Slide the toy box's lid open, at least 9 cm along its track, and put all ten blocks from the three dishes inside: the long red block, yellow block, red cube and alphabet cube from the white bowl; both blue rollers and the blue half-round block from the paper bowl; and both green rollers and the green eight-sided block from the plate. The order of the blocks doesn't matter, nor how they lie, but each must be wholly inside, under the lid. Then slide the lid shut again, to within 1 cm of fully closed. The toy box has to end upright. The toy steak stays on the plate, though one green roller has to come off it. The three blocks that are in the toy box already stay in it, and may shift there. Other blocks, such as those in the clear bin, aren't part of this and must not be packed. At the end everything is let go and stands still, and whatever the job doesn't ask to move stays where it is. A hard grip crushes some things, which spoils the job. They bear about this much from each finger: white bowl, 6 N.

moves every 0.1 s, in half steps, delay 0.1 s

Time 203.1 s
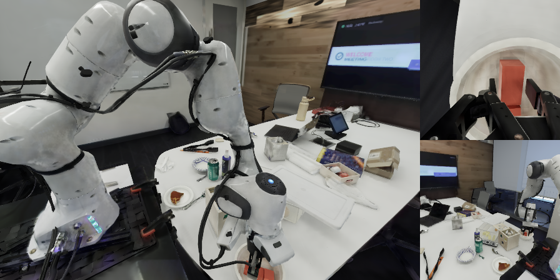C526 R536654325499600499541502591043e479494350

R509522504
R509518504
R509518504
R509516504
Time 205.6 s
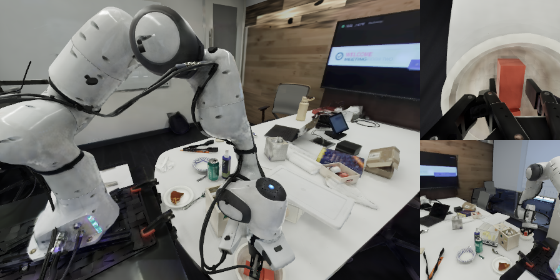C526 R537657326500600500540500592043e481497349

R496498500
hold
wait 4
R500502500500500500460
R500502500500500500460
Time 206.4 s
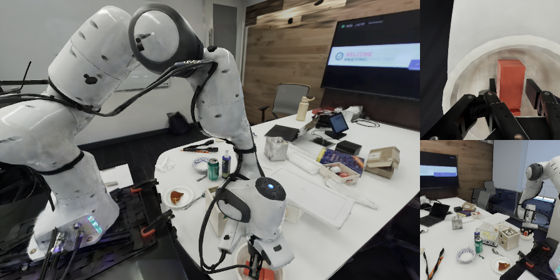C526 R537657326500600500540500592039e481497349

R500502500500500500461
R500502500500500500471
R500502500500500500471
R500502500500500500471
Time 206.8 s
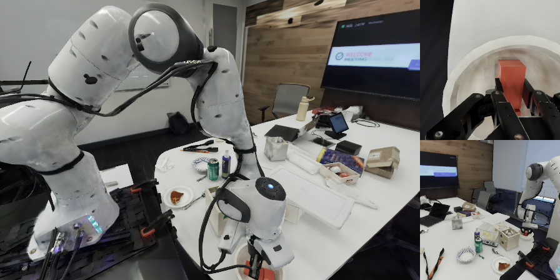C526 R537657326500600500540500592029e479495350

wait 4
R499456503
R498412504500498500490
R496370509498494501490
R488340516497490502490
R478332534497488502490
R467336547497488502490
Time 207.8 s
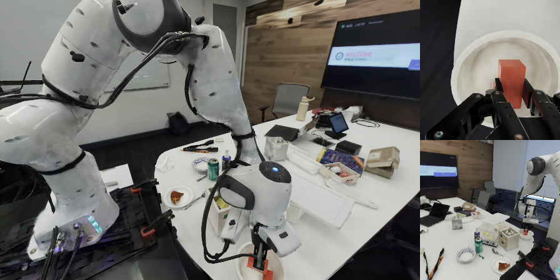C526 R539639326501600499536501593029e472485353

R455366558494484501490
R451392563492478502490
R448424570488470503490
R449446571485462502490
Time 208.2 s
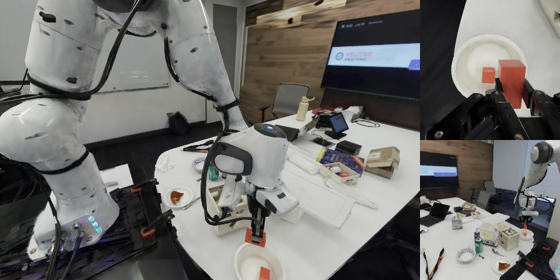C526 R534622336501600495525504597029e459472358

R451464575482458501490
R454476580484456500490
R470482557487468498490
R473486557486470496490
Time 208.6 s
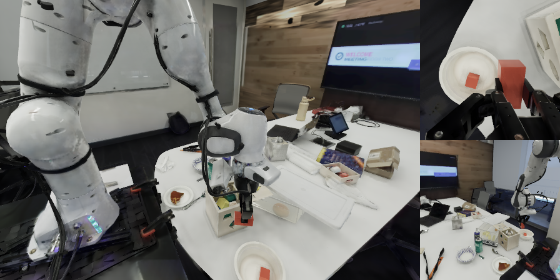C526 R527619348501599489504511599029e451467363

R473488557485468495490
R480490549488472495490
R479490559488470495490
R480490558490470494490
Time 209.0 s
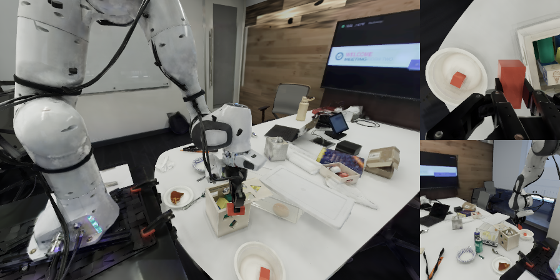C526 R522619357503599483488517598029e447466367

R483490554490472494490
R490490538493480495490
R493488532493484495490
R499488526494486494490
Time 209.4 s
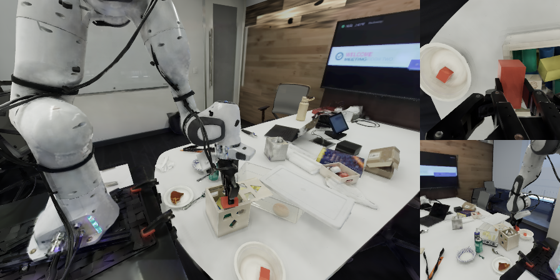C526 R518619365505598480476521595029e443466371

R500488523494486494490
R500488523495488496490
R500490521495490496490
R504490519497490495490
